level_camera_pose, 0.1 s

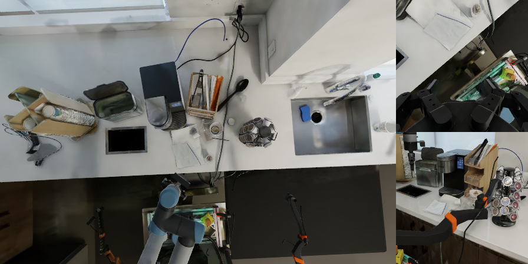R -118 1150 -229, 0 100 -5, 80 -3 -60, 85. Camera 1470, 0 100 6, 100 0 0
R471787193500600495580497440085

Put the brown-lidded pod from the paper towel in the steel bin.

R473790196500600495582497443085
